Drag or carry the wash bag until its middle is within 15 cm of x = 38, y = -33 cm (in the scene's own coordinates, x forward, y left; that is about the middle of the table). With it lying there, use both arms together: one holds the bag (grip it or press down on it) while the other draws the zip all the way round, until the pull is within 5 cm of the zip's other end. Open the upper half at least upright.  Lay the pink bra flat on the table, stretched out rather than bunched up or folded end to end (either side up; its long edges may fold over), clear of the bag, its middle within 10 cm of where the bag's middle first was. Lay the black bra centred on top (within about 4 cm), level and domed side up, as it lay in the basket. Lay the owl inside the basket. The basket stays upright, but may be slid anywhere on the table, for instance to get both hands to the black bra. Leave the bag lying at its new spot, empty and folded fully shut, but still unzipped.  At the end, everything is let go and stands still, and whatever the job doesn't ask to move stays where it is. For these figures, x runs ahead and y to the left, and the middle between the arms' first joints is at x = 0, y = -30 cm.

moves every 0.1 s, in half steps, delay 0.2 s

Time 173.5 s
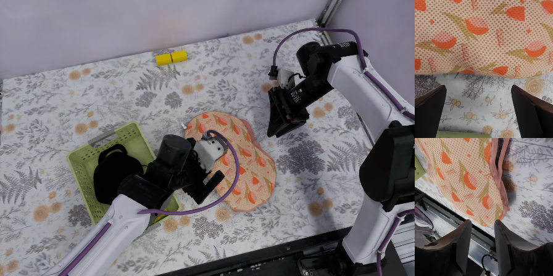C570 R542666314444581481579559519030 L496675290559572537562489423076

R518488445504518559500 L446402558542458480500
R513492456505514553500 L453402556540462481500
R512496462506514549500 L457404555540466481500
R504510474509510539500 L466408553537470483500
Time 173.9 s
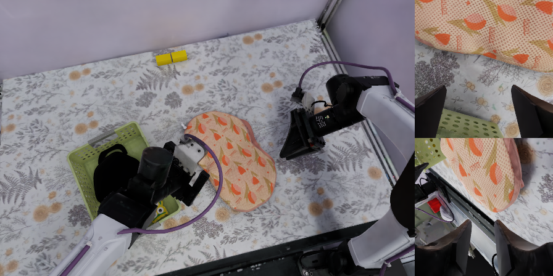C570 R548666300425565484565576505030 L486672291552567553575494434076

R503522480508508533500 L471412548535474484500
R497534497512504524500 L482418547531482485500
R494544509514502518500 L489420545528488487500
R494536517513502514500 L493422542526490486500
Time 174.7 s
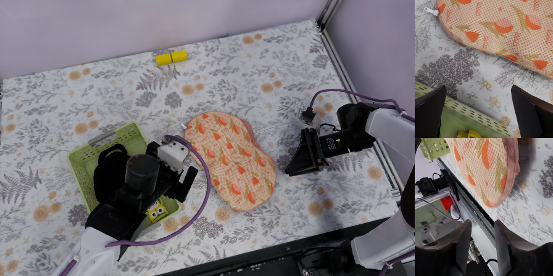C570 R551672292415552488552585503030 L480669294545561565583498445076

R493508513501504513500 L502448525517498492500
R494508509499502510500 L504470517509500496500
R496506507500502506500 L505482512
R499500504 L506488508
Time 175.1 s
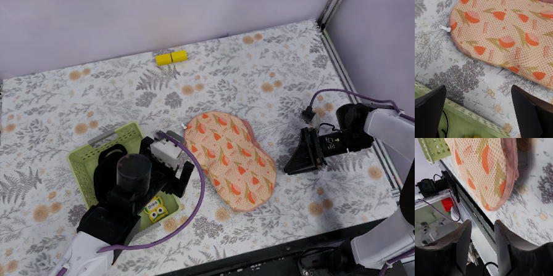C570 R550673293414550489549587504030 L479662297545554571585499447076

R499498504 L505494505
hold
L500506498
L501508496
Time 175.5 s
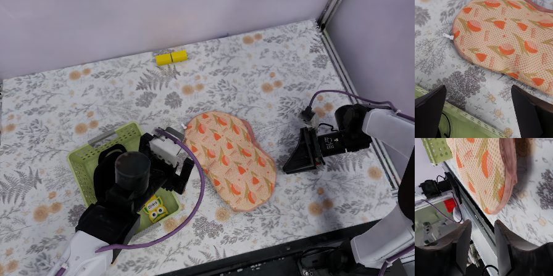C570 R550673294412547490547588504030 L480659298546552572585499447076

L501508496
L501508496
L501508496
L501508496
L501508496
L501508496
R496498499500500500540 L503508495498498501460
R490500499500498498540 L504510493498498501460
R486504498500498498534 L501510494498498501460
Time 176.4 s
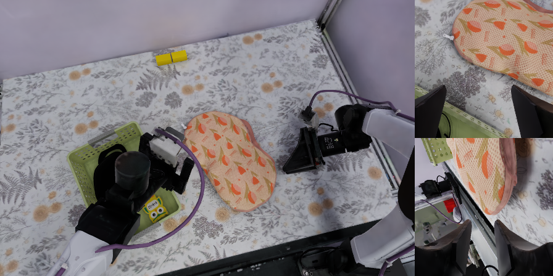C570 R550673294412547490547588504036 L480659298546552572585499447071

R484508500500498498507 L501510494498498501462
R480512499500498498505 L501510494498498501467
R477512500 L501510494498498501485
R483508502 L501510494
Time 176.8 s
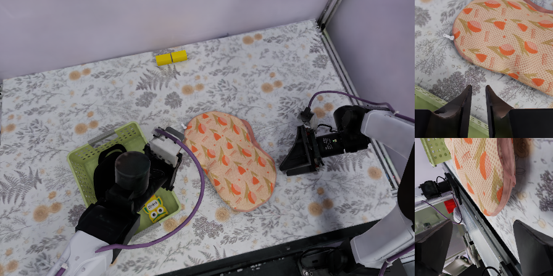C570 R549674293413548490548588503075 L480659298546552572585499447008

R488504505 L501510494
R480500505 L499510496
R468498502 L497510495
R457496499 L497510495
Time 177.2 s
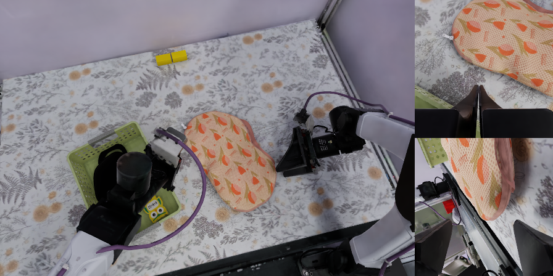C570 R547676293413548490548588503076 L481659298545552573585499447000

R451492500 L497510495
R451490504 L497510495
R453490507503502503500 L499508496
R457476508
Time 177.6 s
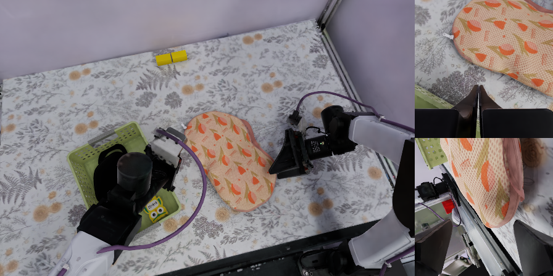C570 R542677292414549488549587503076 L480659298545552573585499448000

R461462507504498501500
R466448504504496499500
R467440502505494497500
R463430501503494495500
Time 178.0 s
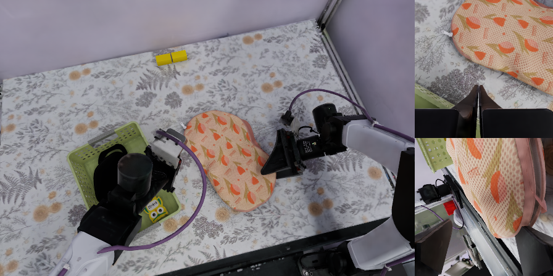C570 R537674291414550488550587503076 L480660298545553572585499448000

R457420497504494493500
R453418488503490488500
R451420481502490486500
R450428477500488484500
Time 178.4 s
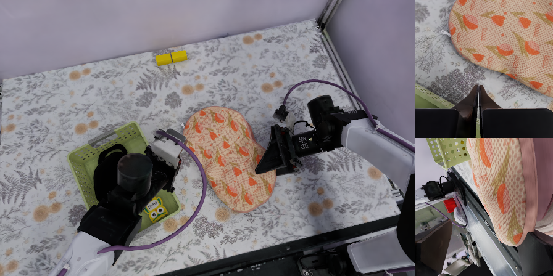C570 R531665290415550486550586508076 L480660298545553572585499448000

R450436471499486481500
R452444471499488481500
R452450471501488482500
R456458472502492484500
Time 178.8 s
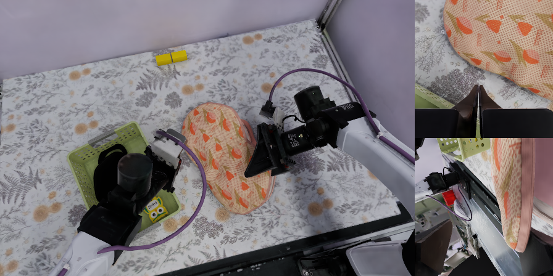C570 R523654285419554479553584513076 L480660298545553572585499448000

R455462474504492484500
R456468477503496486500
R457470481505496489500
R461476484504500491500
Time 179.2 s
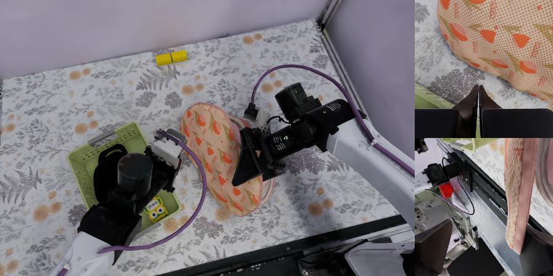C570 R516649280424559473556581516076 L480660298545553572585499448000

R462478488506502493500
R461480490507504496500
R458480495511504499500
R455482497512504501500
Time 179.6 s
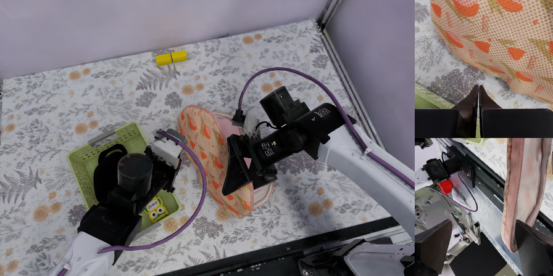C570 R511647274427561469559579516076 L480660298545553572585499448000

R455484497512504501500
R466488506512504501500
R477490511512506501500
R483494516510506501500
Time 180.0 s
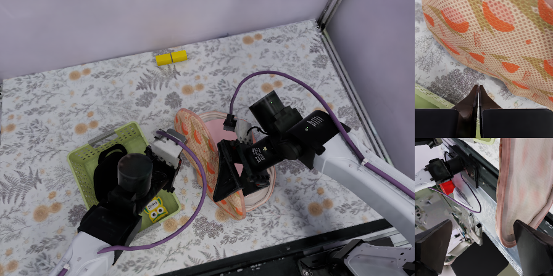C570 R506645271427561469560579516076 L480660298545553572585499448000

R488494515510504501500
R488496514510502501500
R488496514512502501500
R489496512510502501500
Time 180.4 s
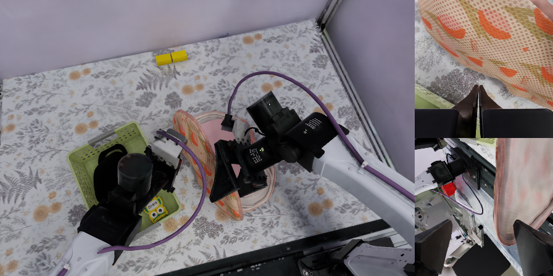C570 R505644271427562470560578515076 L480660298545553572585499448000

R491494510508500502500
R494492507506500501500
R497492505
R497494503
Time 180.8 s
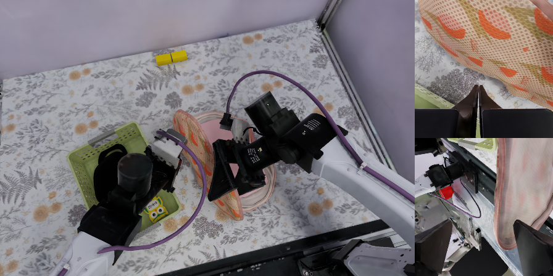C570 R504645272427563473561578517076 L480660298545553572585499448000

R500496500
hold
hold
R491500494 L496500499
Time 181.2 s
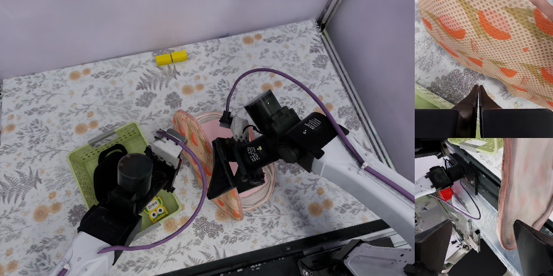C570 R504644273427563474560578518076 L480660298545553572585499448000

R483502487 L493502496
R475502483 L495502497
R473504483 L494500499
R475506485 L496494501
R476510488 L496492501
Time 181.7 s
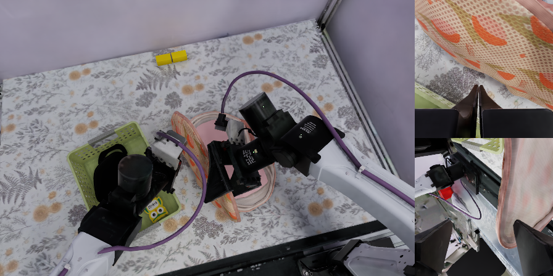C570 R501644271427563473560578520076 L480661297545553572585499448000

R485512492 L496492501
R495514497 L496494501
R502516499497504497500 L496494501
R504516499497504497500 L498492501
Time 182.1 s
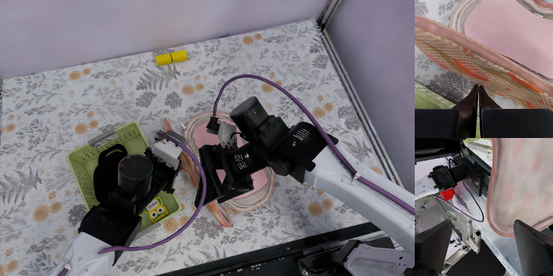C570 R497643269426562474559578521076 L480661297545553572585499448000

R505516497 L500492500
R505516497 L500492502
R505512497 L500492502
R502506499 L498492501
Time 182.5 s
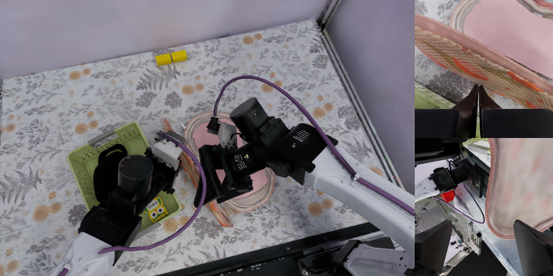C570 R497644269426562474559578519076 L480662297545553572585499447000

L498492501
L498492501
L500494502
L500496502
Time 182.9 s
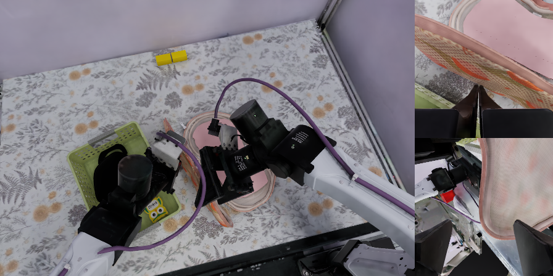C570 R498645269427563474560578519076 L480661297545553572585499447000

hold
hold
R518496509500500500511 L496500499
R536494520500500500511 L495502497
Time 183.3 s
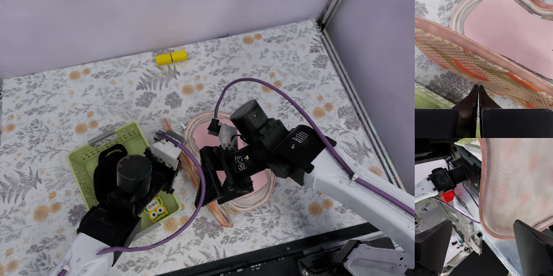C570 R498645269427563474560578519076 L480661297545553572585499447000

R560488530500498500508 L495502497
R581484537 L497504495
R588476535498494501500 L499506496
R587466532497490503500 L499506498
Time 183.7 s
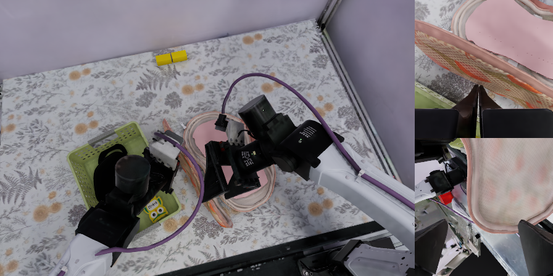C570 R503645273427564477561577518087 L479660297545552572585499448000

R584466528497488505500 L499506498
R584470526493488504500
R570486524492488500500
R556494525491486496500
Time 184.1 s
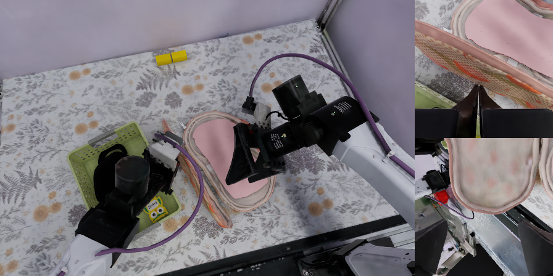C570 R516641281426565480562576520087 L479661296545553572585499447000

R532498521498484485500
R518504519502482476500
R508514525507484463500
R505522530509484455500
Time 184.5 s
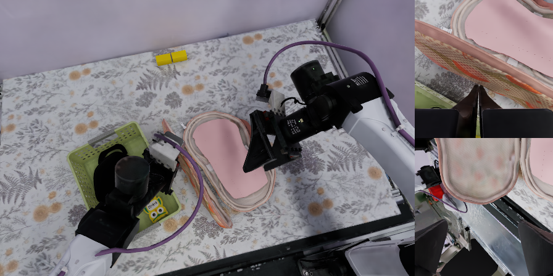C570 R524640287429568479564574523087 L479661296545553572585499447000

R500532533511484449500
R502536533512484445500
R507538537512486443500
R509536537512488443500
